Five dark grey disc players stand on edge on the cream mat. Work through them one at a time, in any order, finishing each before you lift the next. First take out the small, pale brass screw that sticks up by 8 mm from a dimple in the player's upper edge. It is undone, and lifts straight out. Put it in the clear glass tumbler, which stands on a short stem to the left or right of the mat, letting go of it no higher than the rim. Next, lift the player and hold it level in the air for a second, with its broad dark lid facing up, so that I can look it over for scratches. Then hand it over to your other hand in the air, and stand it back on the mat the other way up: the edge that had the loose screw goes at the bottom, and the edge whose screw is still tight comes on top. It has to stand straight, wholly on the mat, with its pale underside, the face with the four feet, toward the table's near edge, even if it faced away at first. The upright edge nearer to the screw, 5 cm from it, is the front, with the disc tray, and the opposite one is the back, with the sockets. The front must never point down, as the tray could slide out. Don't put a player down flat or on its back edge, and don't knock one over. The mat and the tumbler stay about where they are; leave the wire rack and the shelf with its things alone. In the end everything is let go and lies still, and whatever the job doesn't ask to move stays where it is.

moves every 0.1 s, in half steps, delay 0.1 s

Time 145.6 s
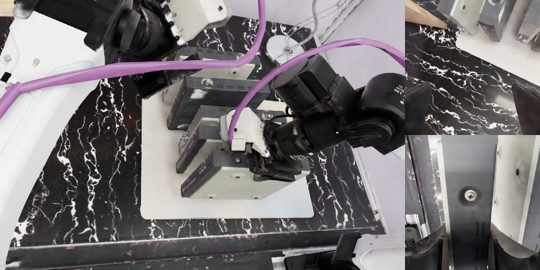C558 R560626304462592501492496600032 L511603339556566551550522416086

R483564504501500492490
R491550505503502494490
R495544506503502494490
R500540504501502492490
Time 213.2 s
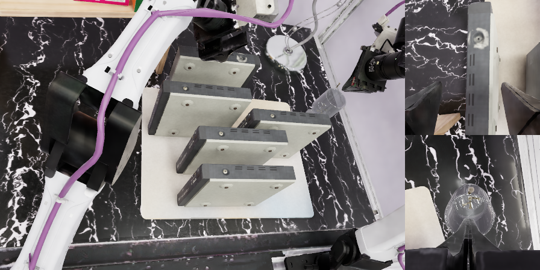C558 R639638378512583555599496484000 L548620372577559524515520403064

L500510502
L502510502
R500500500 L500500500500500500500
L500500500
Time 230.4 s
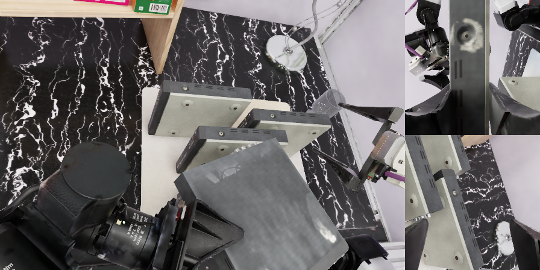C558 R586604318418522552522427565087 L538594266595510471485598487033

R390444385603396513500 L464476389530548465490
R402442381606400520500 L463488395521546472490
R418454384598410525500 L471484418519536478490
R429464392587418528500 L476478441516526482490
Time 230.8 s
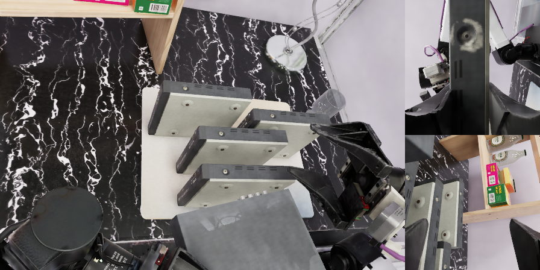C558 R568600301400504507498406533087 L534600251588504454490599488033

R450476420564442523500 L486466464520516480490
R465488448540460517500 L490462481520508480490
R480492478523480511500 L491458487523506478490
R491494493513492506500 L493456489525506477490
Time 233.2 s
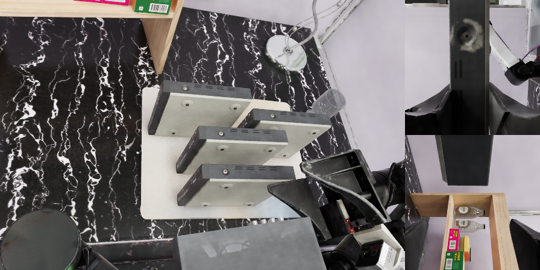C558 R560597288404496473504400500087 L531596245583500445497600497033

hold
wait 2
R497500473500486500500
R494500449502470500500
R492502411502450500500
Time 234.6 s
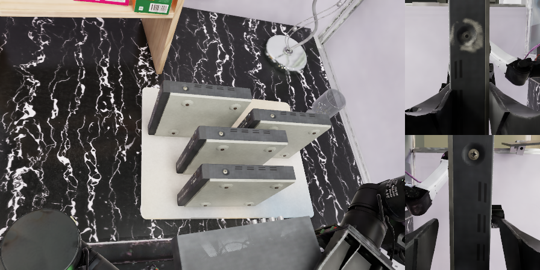C558 R561598253439496421504400502065 L531596245584500445497600497033

R506508485498488496460
R503506494498494498460
R502508498498496496468
R502498496502496502469 L502508502496500502490
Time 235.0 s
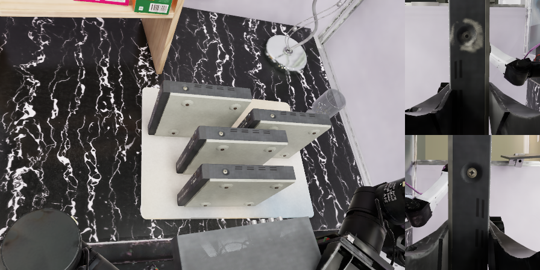C558 R562598250443496418504400502033 L531596245584500445497600496033

R504490496505496509469 L502518502491500507490
R507476495510496517490 L502530502484500514490
R507464495513496526490 L504542504476500519490
R509458495515496530490 L504546504473500523540
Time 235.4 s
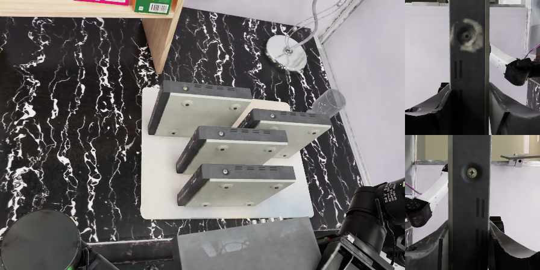C558 R562598250443496418504400502033 L531596245584500445497600497033

R511452493518496534490 L504552502469500527540
R506454503519502532490 L504552517469494525540
R500450516518508534490 L506552533467488527519
R492446539520520534490 L503548583469464523515
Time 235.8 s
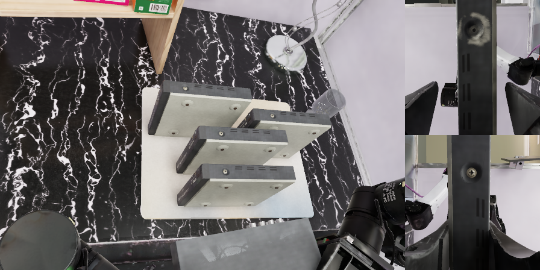C558 R562598249444496417503400502032 L531595245584500446499600499075

R485442559521530532490 L498548629468444521509
R481434580523540533490 L477540669472426515500
R480426590525544531490 L460530683477418510500
R480414604527548529490 L449522653479430506500
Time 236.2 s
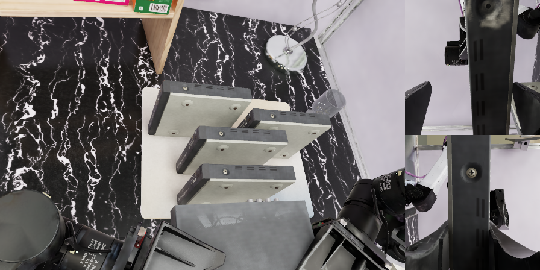C558 R560600258434497425501400503032 L529594265597500475501600502086

R480406612531550528490 L449514619484444502500
R483406617532552524490 L466516569482468502500
R487410615532550520490 L482520538478482502500
R491412616530548515490 L494530519470494503500
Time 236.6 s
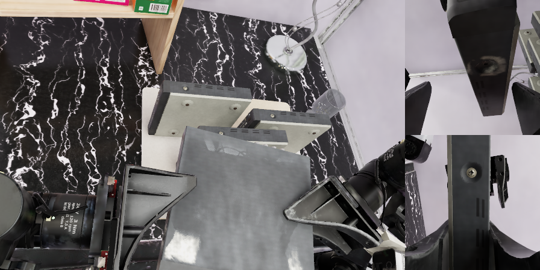C558 R556596276417499445499400503032 L521591282600498503502599512086

R495412614529546511490 L498536518464496502500
R499408623526548505490 L498538518461496504500
R504406631524552501490 L498540516461496504500
R509402652519558496490 L498542518459496504500
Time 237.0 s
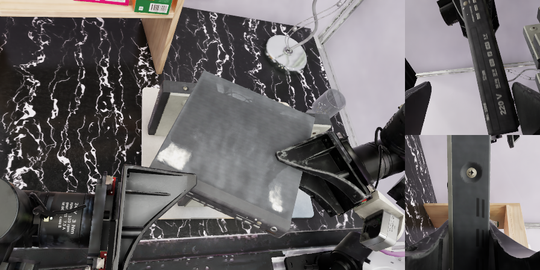C558 R554594295406506467491401509032 L521589282600497504502599516086

R514396667515560494490 L498550518455496503500
R520398681507562489490 L498550518455496503500
R525402690501562488490 L498546514459498504500
R532422687487562487490 L499540510468498502500
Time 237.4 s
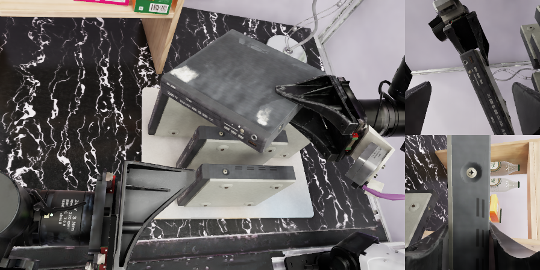C558 R556590322402520497480405525032 L521591283600498505501599511086

R534436681479560486490 L499532506474500501500
R532466663465556486490 L500524502482500502500
R530486648455552489490 L500520500488500501500
R529518618445546490490 L502516498494500501500
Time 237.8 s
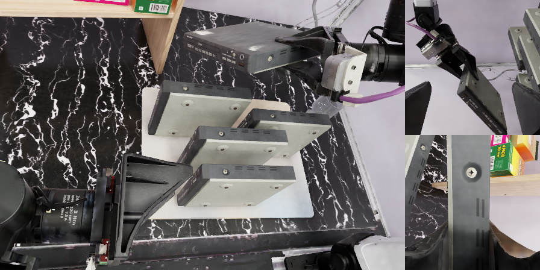C558 R560595349410539519478421557032 L521594284600500506501600499086

R528538596439542491490 L502508498
R527558567439538489490
R527570547439534487490 L500496496506502501500
R519558528453524489490 L501496494506502501500
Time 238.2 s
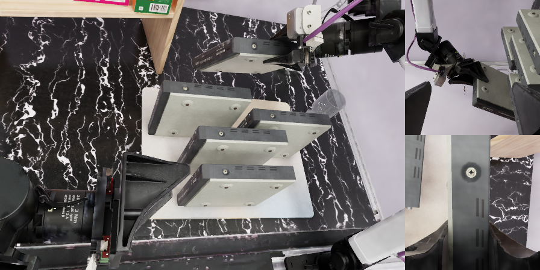C558 R565613362422560518486456588032 L521596285600500507500600495086

R514542522467518492490 L500494496506502499500
R506502517488510501490 L503494494
R498470518503504506490 L502494496
R494444521515502512490 L500496496
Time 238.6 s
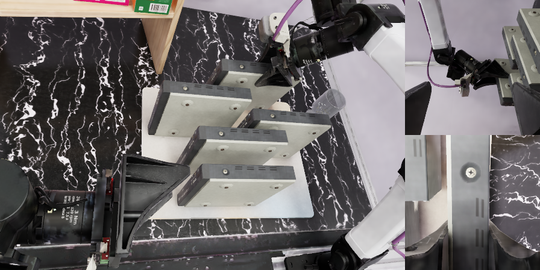C558 R569630361432573506491484598032 L521596284600500507500600497086

R489436525519500514490
R489436527518500516490
R487436527520500516490
R487438525518498516490
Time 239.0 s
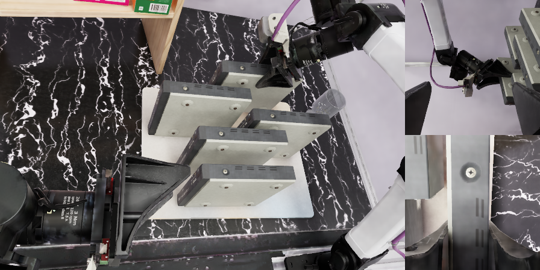C558 R569630361433574506492485599032 L521595284600500507501600498086

R487440525518498516490
R487444523518498516490
R490456515515498514490
R489470507509496511490
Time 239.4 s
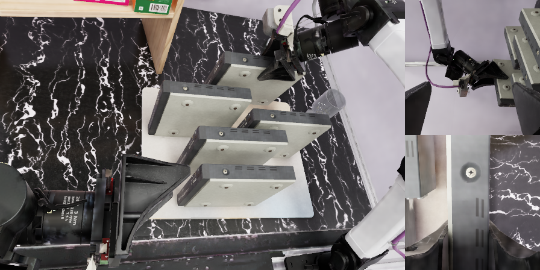C558 R569626364431572510493480598032 L521595284600500507501600498086

R490476499507496509490
R490478499505496507490
R494482499506498505490
R496484500506498503490
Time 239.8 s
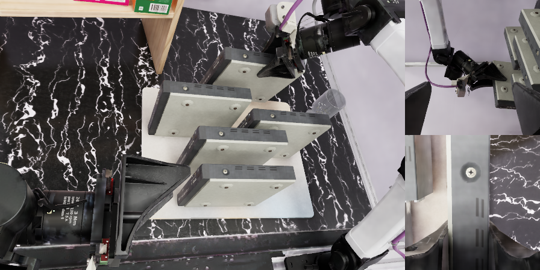C558 R568624365429570510493479598032 L521595284600500507501600498086

R498486500
R498490500
R500496500
hold
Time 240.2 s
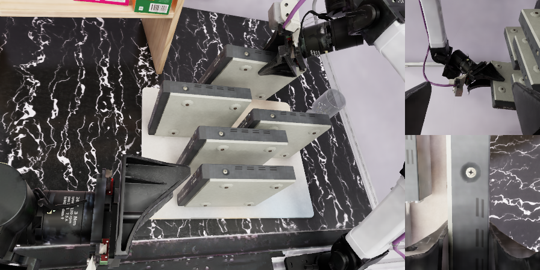C558 R568622364428569511493477597032 L521595284600500507501600498086

hold
R500504500
R498504496489502505490
R497504490481504510490
R482514480467502508490
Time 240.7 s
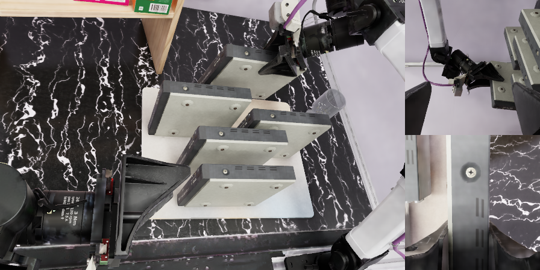C558 R568622364427568511493476597032 L521595284600500507501600498086

R473528473453500505490
R476560477452502495490
R486596484452504483490
R490614477456502479490
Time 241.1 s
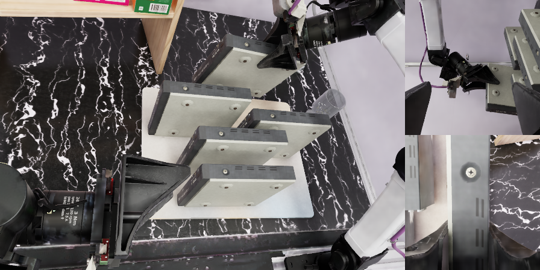C558 R565619365424565507494482598032 L521595284600500507501600498086

R491612473462502482490
R496592477473502485490
R504582478479504486490
R510578479479504486490
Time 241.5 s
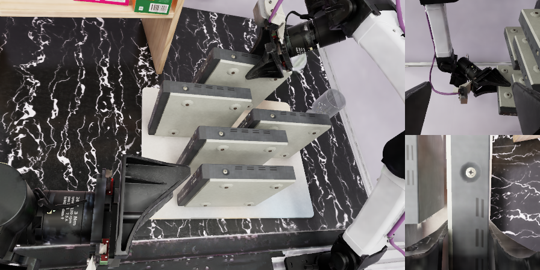C558 R562628364426567500492492599032 L521595284600500507501600498086

R512574479479506486490
R515568477480506484490
R519570476478506481490
R519566476478506479490
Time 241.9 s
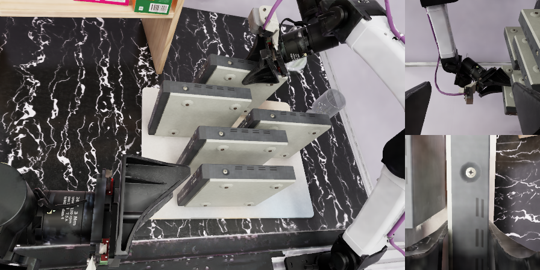C558 R562632363427568499492493599032 L521595284600500507501600498086

R519564474478506479490
R519564474476506479514
R519564472476506481513
R518562464472504483512
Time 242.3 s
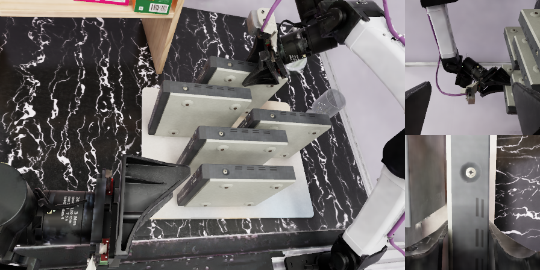C558 R563633364428569499493493599038 L521595284600500507501600498086

R519562452464504484500
R522532450463504490500
R526502451464504496500
R525470452466504502500
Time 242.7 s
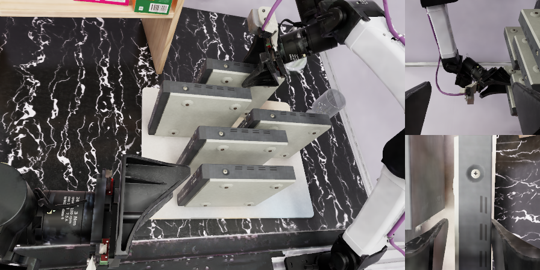C558 R562632363426567498492494599044 L521595284600500507501600498086

R524452450465504508500
R540458462462516500500
R553474472459526491500
R594518486451558474500
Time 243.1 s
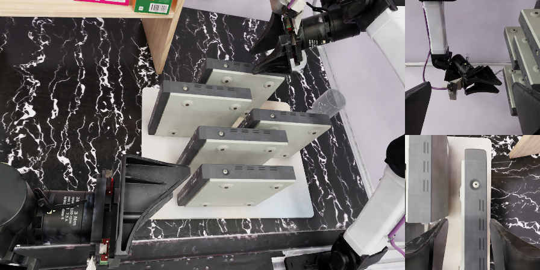C558 R562617363419559500494492600044 L521595284600500507501600498086

R630556492442586461500
R672576493439616455500
R697582502445634450500
R709584505455646453500
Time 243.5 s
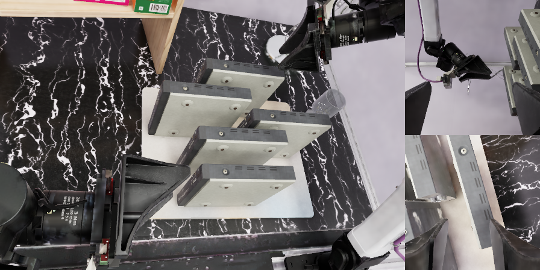C558 R578612363426564519528504596044 L521595284600500507501600498086

R713586505463652456500
R711586503470656462500
R711580505479658470500
R699572502488650479500
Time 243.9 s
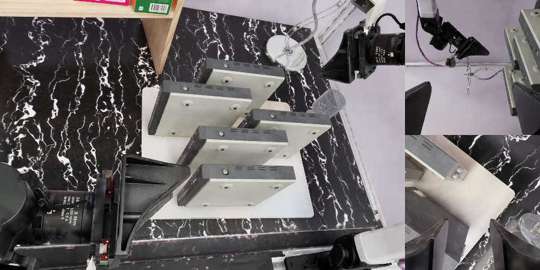C558 R604612363458573554581502559044 L521595284600500507501600498086

R689562499496640485500
R649554496497610490500
R615548497497584494500
R575556498489556495500
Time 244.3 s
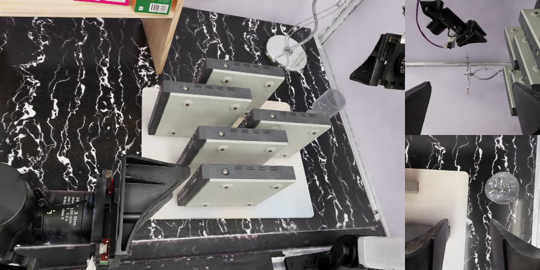C558 R626610364495568573600499508044 L521595284600500507501600498086

R553568496483538494500
R543578493477530493500
R540582488475526493500
R538584486473524493500
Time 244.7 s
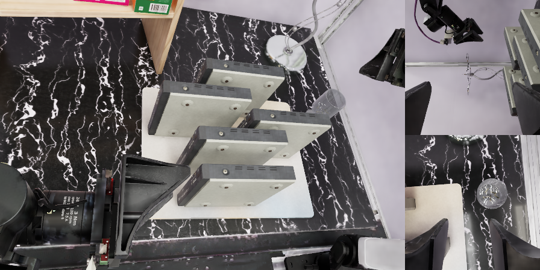C558 R629607365501563578600500498044 L521595284600500507501600498086

R538586486471524493500
R538584486471522493500
R536578486473520493500
R531562489477518493500
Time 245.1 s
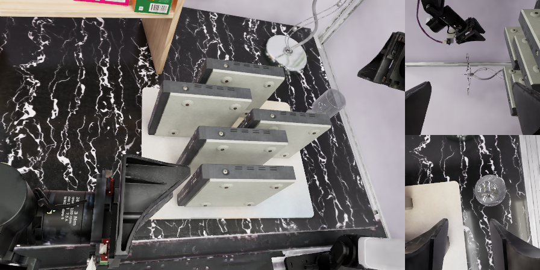C558 R630611365504566575600500494044 L521595284600500507501600498086

R523540488485512494500
R515516492492508495500
R509502493498504496500
R504498496
